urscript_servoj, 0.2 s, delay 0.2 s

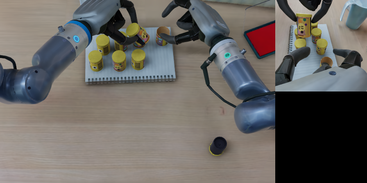R joints 58 -111 -3 -49 -49 59 31, 497 -63 101, 12 84 -53, 99 -10 7, 44, tips 16 49 143, 12 128 146, 1 82 87, -17 76 79, -36 79 73. L joints -66 -99 -8 -74 35 48 3, 466 0 125, -7 -83 -55, 100 -4 -7, 30, tips 12 54 145, 15 120 143, 21 79 98, 37 78 84, 54 84 80. Camera -8 2 879, 41 -1 -91, 0 -100 1
servoj([1.0066, -1.9292, -0.0582, -0.8510, -0.8550, 1.0211, 0.5487]) # right
rq_move(139) # right
set_thumb([0.016, 0.049, 0.143]) # right
set_index([0.012, 0.128, 0.146]) # right
set_middle([0.001, 0.082, 0.087]) # right
set_ring([-0.017, 0.076, 0.079]) # right
set_little([-0.036, 0.079, 0.073]) # right
servoj([-1.1578, -1.7347, -0.1379, -1.2985, 0.6084, 0.8378, 0.0485]) # left
rq_move(175) # left
set_thumb([0.012, 0.054, 0.145]) # left
set_index([0.015, 0.120, 0.143]) # left
set_middle([0.021, 0.079, 0.098]) # left
set_ring([0.037, 0.078, 0.084]) # left
set_little([0.054, 0.084, 0.080]) # left

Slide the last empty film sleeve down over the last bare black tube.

servoj([1.1010, -1.8853, -0.0744, -0.8796, -0.7429, 0.9260, 0.2981]) # right
rq_move(119) # right
set_thumb([0.016, 0.050, 0.143]) # right
servoj([-1.3823, -1.7046, -0.0727, -1.3260, 0.2800, 0.8469, 0.3597]) # left
rq_move(186) # left
